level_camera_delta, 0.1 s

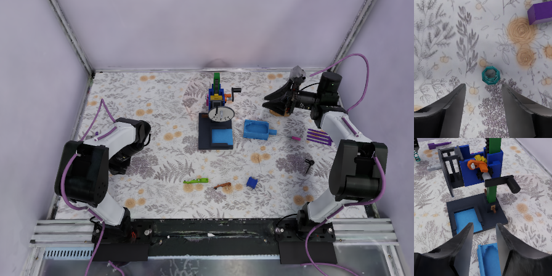R 204 722 579, -95 8 31, 31 0 95, 29. L -342 890 410, -73 68 -5, -1 6 100, 44. Camera 958, 0 86 51, 100 0 0

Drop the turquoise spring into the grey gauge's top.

R500500500500500500501 L496501510507490500499
